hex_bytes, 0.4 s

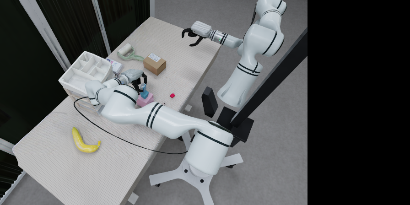R 190 727 848, -66 73 -17, -70 -53 47, 56, tips -19 87 126, -34 133 144, -33 83 87, -45 85 69, -60 80 59. L -53 772 550, 46 87 -18, 36 0 93, 30, tips -11 94 118, 6 120 146, 14 81 85, 30 86 76, 47 83 69. Camera 915, 0 86 51, 100 0 0

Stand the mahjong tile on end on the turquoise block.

8008008008008008006DD8008008008008008008008008008008008008008008008068148047FB7EE80FD5D800800800800800800800800800800800800800800800
